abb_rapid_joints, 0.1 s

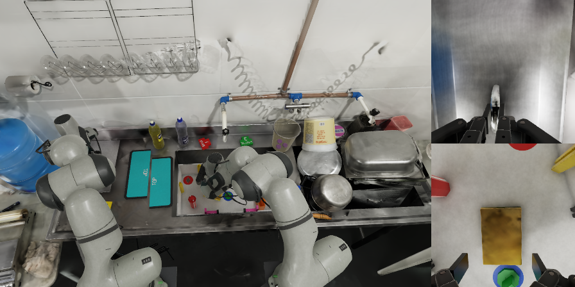R joints 28 54 2 -109 -4 162 -38, 500 -14 -142, -1 0 -100, 94 -34 -1, 88. L joints 23 43 7 -90 -5 133 30, 610 640 54, -1 1 -100, 0 -100 -1, 14. Camera -122 16 1250, 56 -3 -83, -5 -100 0
T_ROB_R: MoveAbsJ [28.0,53.8,1.9,-108.8,-3.8,161.5,-38.2], vmax, fine, tool0;
T_ROB_R: g_MoveTo 87.5;
T_ROB_L: MoveAbsJ [22.6,43.1,7.0,-90.5,-4.6,132.9,30.0], vmax, fine, tool0;
T_ROB_L: g_MoveTo 13.9;

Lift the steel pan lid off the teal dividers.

T_ROB_R: g_MoveTo 88.2;
T_ROB_L: MoveAbsJ [22.8,44.0,6.6,-90.1,-4.9,133.7,30.3], vmax, fine, tool0;
T_ROB_L: g_MoveTo 0.1;
